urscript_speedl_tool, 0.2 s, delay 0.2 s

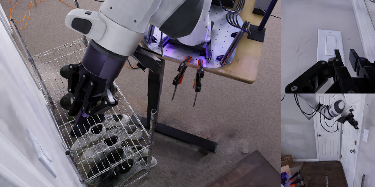R -132 451 270, -47 78 -41, 66 0 -75, 22. Camera 863, 0 81 58, 100 0 0

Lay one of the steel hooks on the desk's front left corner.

speedl(in_tool([0.113, 0.018, 0.273, 0.04, 0.25, 0.55]), a=5)
rq_move(192)
